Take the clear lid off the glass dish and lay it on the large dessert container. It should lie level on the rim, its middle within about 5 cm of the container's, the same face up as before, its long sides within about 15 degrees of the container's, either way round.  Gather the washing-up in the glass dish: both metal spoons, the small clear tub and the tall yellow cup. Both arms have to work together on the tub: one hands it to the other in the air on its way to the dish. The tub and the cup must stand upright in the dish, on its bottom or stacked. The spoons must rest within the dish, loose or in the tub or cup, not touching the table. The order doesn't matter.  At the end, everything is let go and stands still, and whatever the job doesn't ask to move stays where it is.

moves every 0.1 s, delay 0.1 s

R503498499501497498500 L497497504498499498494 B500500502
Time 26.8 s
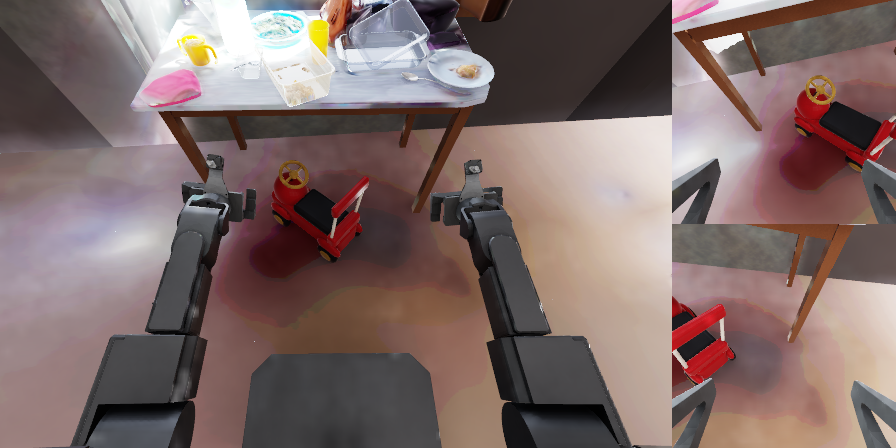C560 R574638349508556582599483501099e583611232 L438635349490554583598518500099e432611234

R505494499502494496500 L494493509497499497494
R516491494504488490494 L485482523495498493479
R519488489506482485494 L478475534491497489483
R528484484507476480490 L465466545489494488467
R532479484509471476493 L458464549486493486476
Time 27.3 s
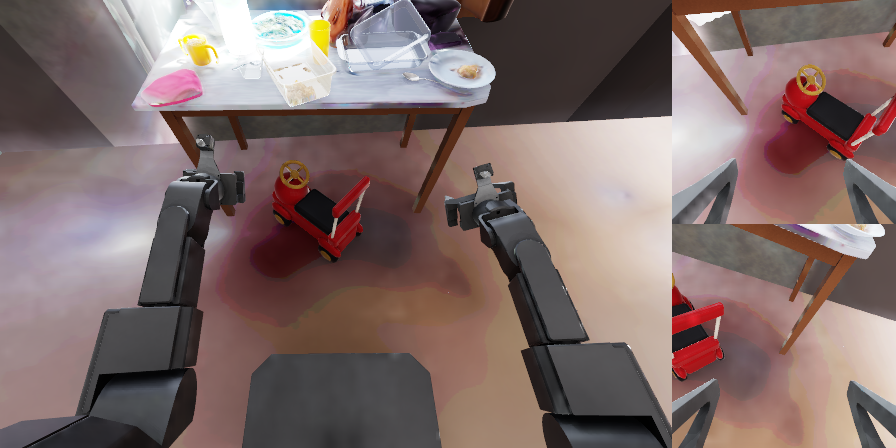C560 R581633346495548588590465524090e599603229 L433630359498569572600500502063e430607246

R538477484511470473489 L462468545487494487470
R537478483510470473493 L464474539489494489484
R534482481508469474489 L475488523491496492487
R534484481508469474493 L481495513494497495500
R538486482508471473489 L489499505497499498500
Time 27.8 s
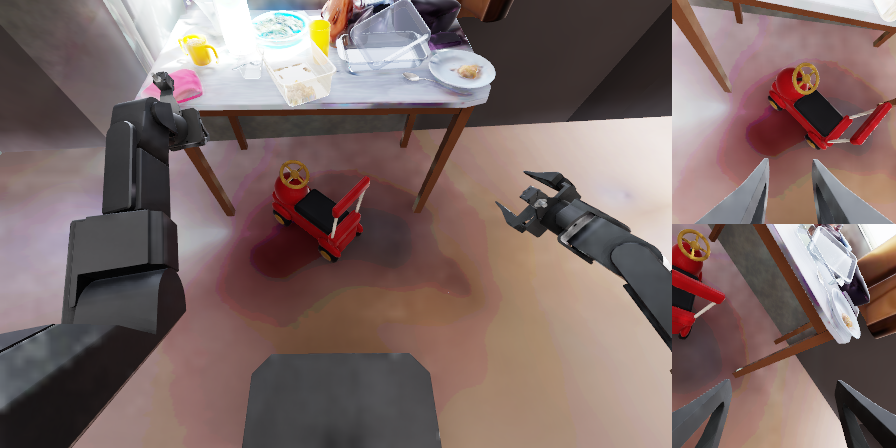C560 R599618339462536585539423550072e629579226 L423619375508580559598482510027e426597268

R539488482508471474493 L491499502
R540488481507471474489 L492495502
R542487484508472474492 L492495502
R542483487509472474489 L492495502
R543481489510472475493 L492495502
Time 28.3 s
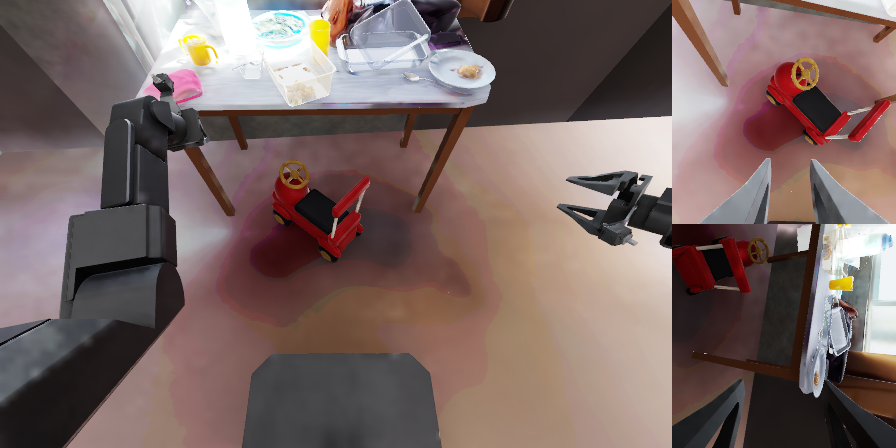C560 R616609329437546563471411536053e642555228 L422620375509581558598482510027e425596270

R543481488510473475489 L494495502
R544483489509474475493 L498497501
R538485490507478479492
R534486495507484484500
R522493495504489489500
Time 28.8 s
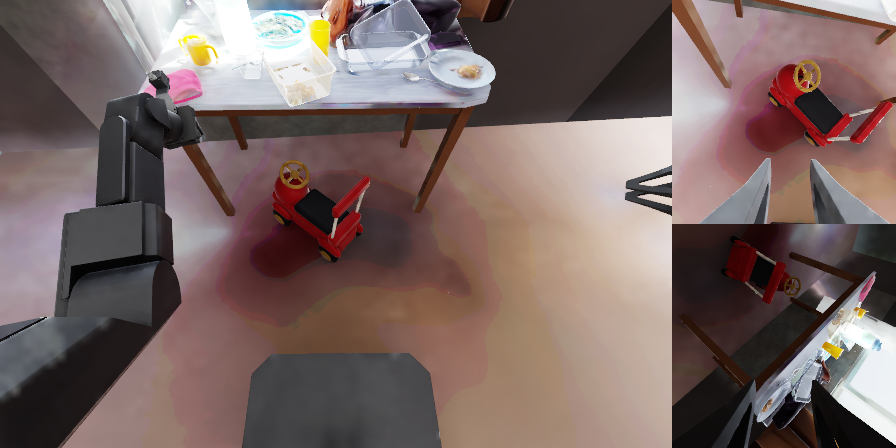C560 R633600323433563539430429495038e645546233 L421619375508581558598483511027e424595270

R515496499502495494500
R507499498501497496500
R504499501
R502501500
hold
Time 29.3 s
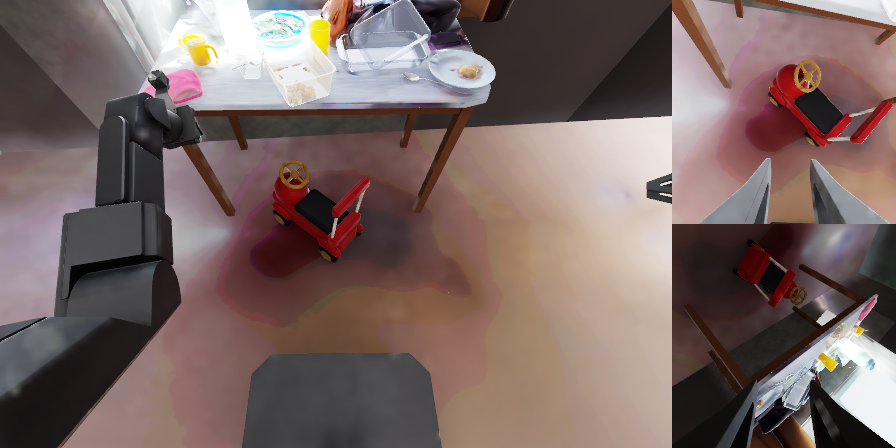C560 R636599322435566538427433491038e645545234 L421619375508581558598483511027e424595270

B505500500
B510501500
B514501499
B518502499
B520502499
B520503499
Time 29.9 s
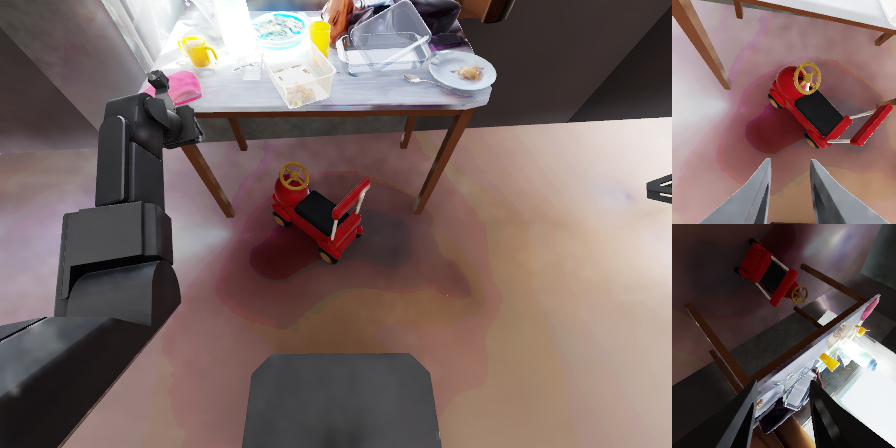C560 R636599322435566538426433491038e645545234 L420619375508581558598483511027e424595270

B520503499
B520503498
B520503498
B520504498
B520504499
